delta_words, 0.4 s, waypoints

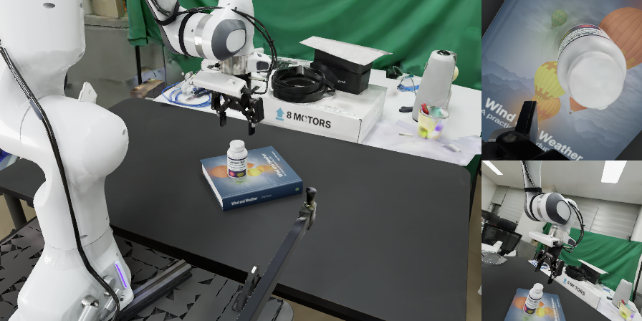R -10 537 1026, 1 100 -1, -83 1 56, 85. Camera 717, 0 52 85, 100 0 0

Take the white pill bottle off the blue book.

R down 82 near 9 tipaway 0
